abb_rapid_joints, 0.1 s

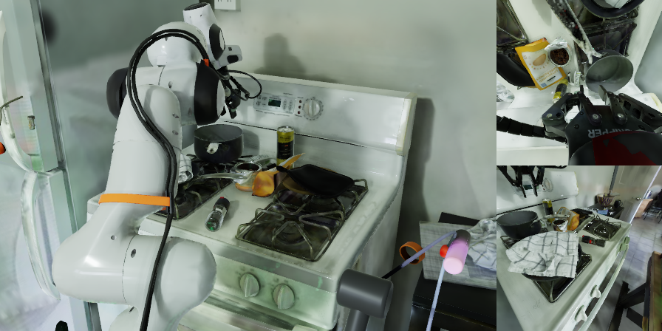R joints 21 34 1 -63 -14 114 39, 763 248 213, 33 -8 -94, 25 97 0, 41. Camera -484 -442 656, 82 41 -40, 44 -90 -1
MoveAbsJ [20.6,34.3,1.1,-63.1,-13.8,114.1,39.0], vmax, fine, tool0;
g_MoveTo 40.8;

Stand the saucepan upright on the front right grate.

MoveAbsJ [20.0,36.8,0.9,-64.4,-14.0,117.9,39.1], vmax, fine, tool0;
g_MoveTo 39.8;
